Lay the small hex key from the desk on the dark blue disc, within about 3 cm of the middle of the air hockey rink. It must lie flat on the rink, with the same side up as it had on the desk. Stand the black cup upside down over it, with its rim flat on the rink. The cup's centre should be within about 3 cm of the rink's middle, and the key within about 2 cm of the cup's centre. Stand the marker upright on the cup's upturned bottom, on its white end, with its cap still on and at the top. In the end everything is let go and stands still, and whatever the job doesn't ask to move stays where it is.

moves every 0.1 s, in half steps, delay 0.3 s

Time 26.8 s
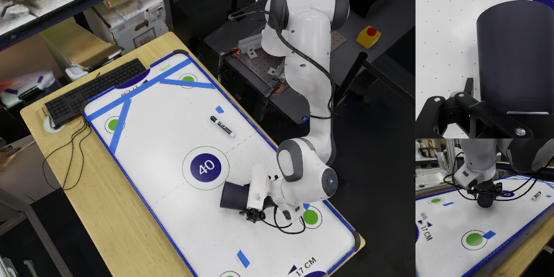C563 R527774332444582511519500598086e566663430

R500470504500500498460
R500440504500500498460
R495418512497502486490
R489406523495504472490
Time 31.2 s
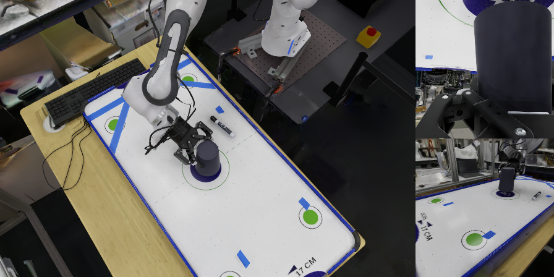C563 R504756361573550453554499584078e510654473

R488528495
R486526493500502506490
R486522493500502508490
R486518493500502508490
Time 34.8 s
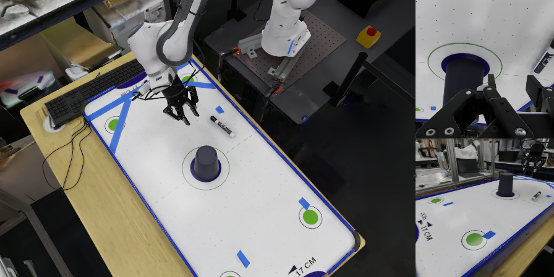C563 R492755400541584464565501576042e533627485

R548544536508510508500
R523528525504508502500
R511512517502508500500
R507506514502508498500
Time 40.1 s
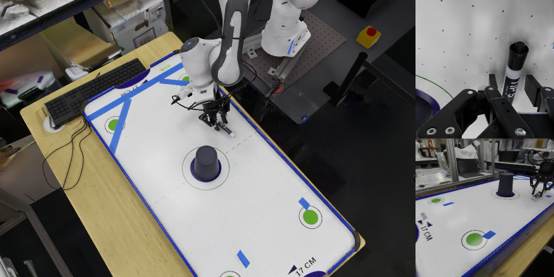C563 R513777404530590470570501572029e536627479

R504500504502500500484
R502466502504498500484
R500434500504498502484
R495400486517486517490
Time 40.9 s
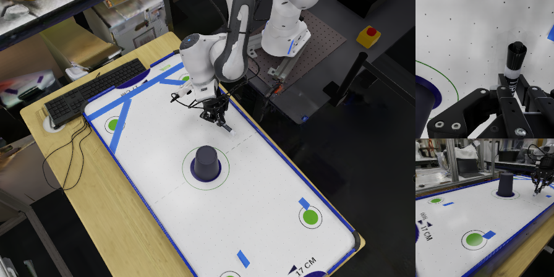C563 R512768404526594478565500576017e545622481

R475382445535462562490
R469400441531462563490
R465412436527462563490
R464430426523460565490
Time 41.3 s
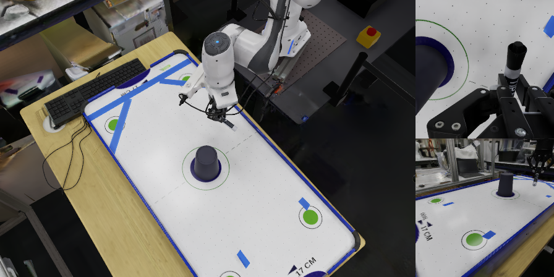C563 R511748396497600500546501589017e558617482

R466442418519460565490
R471456409515460565490
R473470401513460563490
R475480395507460564490
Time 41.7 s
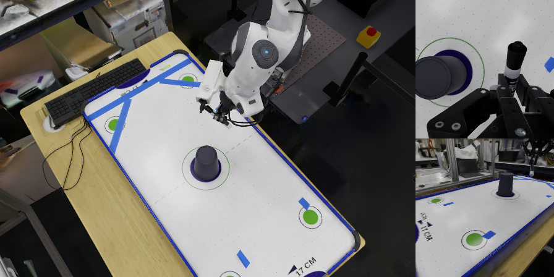C563 R505733389460591509525501597017e563617482

R474486391505460562490
R474490391499460562490
R476492391497460562490
R483516411494470546490
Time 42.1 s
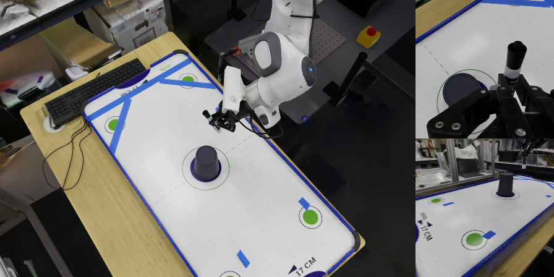C563 R501725377428569501502501600017e562618477

R490538430496478530490
R494544452497488512490
R496538466498494504490
R497530472
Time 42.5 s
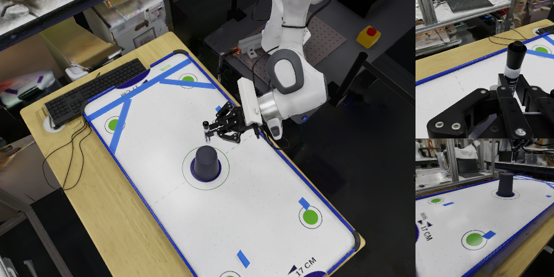C563 R498721366412544485484500599017e560621472

R499524476
R501524478
R503526480
R501524482
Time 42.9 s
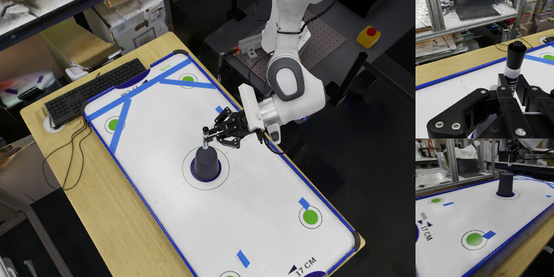C563 R497723364411542483482500598017e558623469

R501520488
R500512492
R500502496
hold
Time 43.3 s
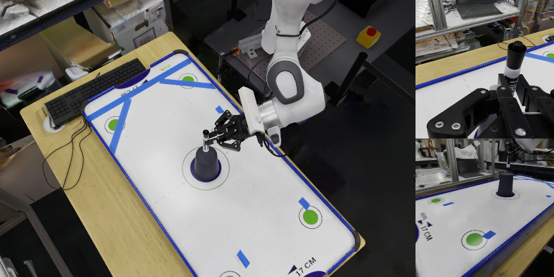C563 R497726362411543483481500598017e557624467

R502494502
R502494504
R502496504
R502496506
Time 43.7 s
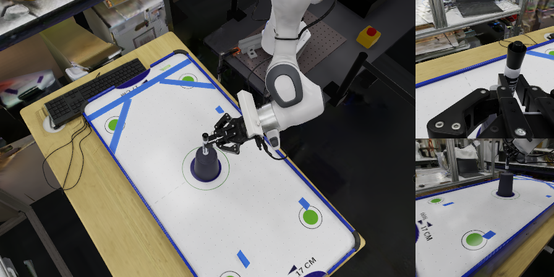C563 R497727361411543483481501598017e556625466

R500496506
R500496506
R500496506
R500496506
R500508506
R502520506
R502528506
R500534504
R500534500
R500532496
R498530496
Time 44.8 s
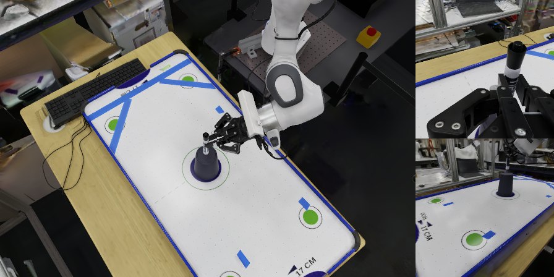C563 R498728362411543483481500598017e556625465

R498528494
R498526494
R498526494
R498524494
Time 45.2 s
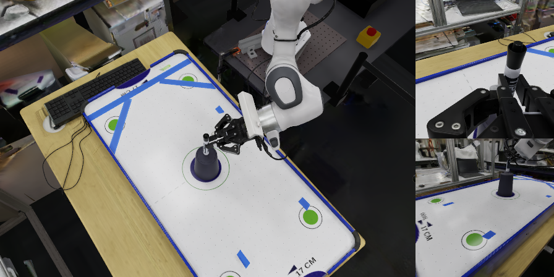C563 R498731363411543483481500598017e555625465

R498520494
R498518494
R498514492
R498514492
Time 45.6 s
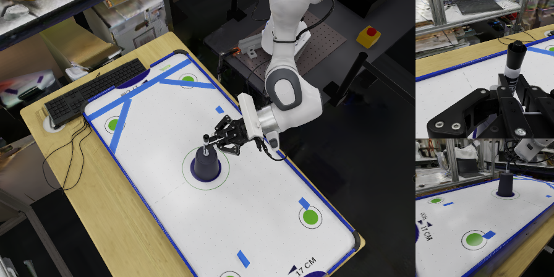C563 R498732363411543483481500598017e555626464

R498514492
R498514494
R498510492
R498506494
R498506494
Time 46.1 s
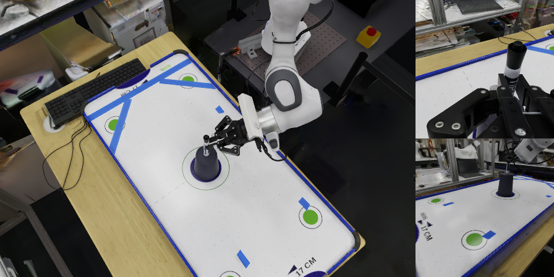C563 R498733363411542483481500598017e555626463

R500506498
R500506500
R502506500
R502506500
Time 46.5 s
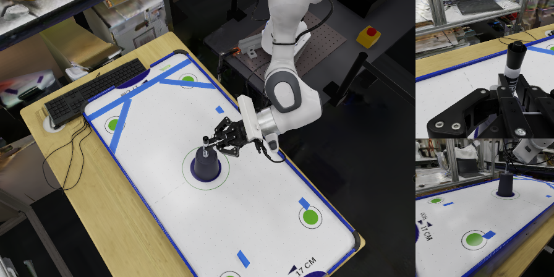C563 R497733362411542483481501598017e554627463

R502506500
R502506500
R502506500
R502506500
R502506500
R502506500
R502502500502500498529
R502498502502500498529
R502498502502500498528
R500490500500500500519
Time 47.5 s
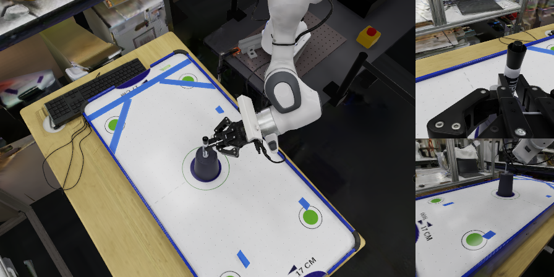C563 R497733362411542483481501598017e554627462

R498480498498500500509
R498474498
R516464501498500500540
R534456504498500500540
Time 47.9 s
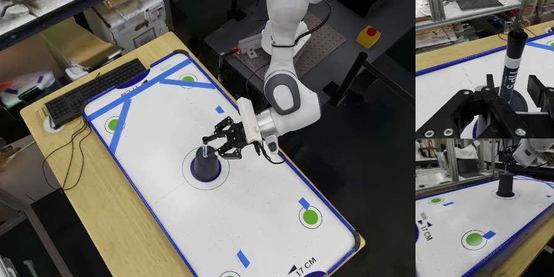C563 R498736362412544483481500598045e554628461

R555444511498500500540
R569434519500502502530
R580418530500502502521
R584408540502504504511
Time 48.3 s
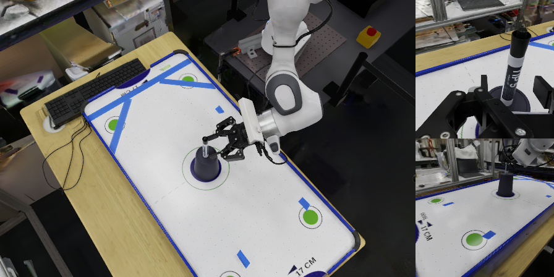C563 R500736361412544482481500598063e555627462

R558422543504504506500
R532438542504504506500
R508458540504504506500
R496472536504504506500
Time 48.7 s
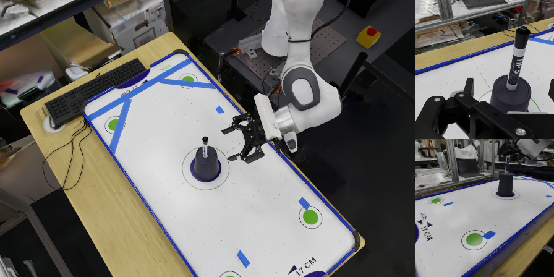C563 R513728360413545481480503598088e560624465

R494476532504504504500
R494476530504504504500
R495476526
R499480518
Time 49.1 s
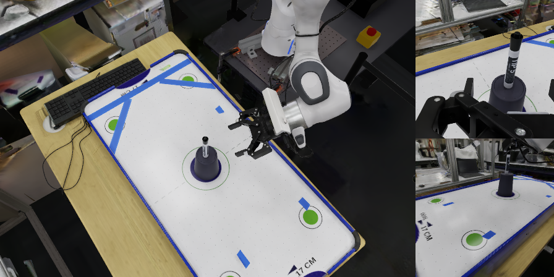C563 R515725362412544482481502598088e562622467

R501488510
R502496504
hold
R500504496
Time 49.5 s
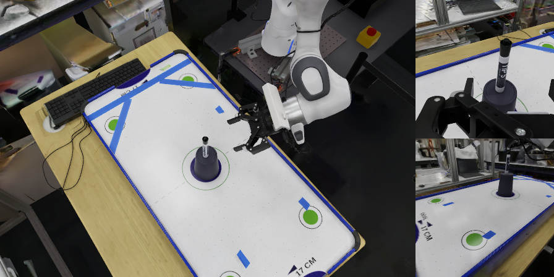C563 R514722365411543483482501598088e564621469

R500504496
R500504496
R500504494
R500504494
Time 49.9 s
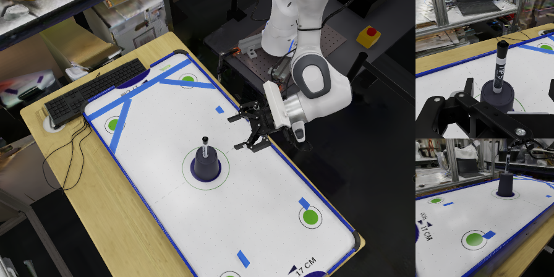C563 R514722366411543483482500598088e564621470

R500504494
R500504494
R500504494
R500504494
R500504494
R500502494
R500502496
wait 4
